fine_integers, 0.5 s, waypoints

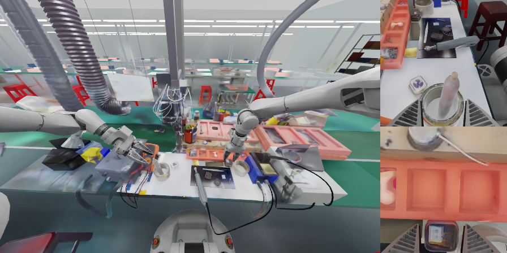R 486 -243 52, 5 0 -100, -3 -100 0, 54. L 416 253 156, -12 -72 -68, -99 13 3, 54. Base. Camera 51 25 655, 80 -1 -61, 0 -100 1
48602,-24331,5164,-31395,406,-862,5362,41577,25324,15623,16134,-18055,6668,5404,0,0,0

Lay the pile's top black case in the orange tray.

48516,-24240,4296,-31394,451,-825,3449,41573,25322,15636,16128,-18047,6653,5518,-2,-2,0
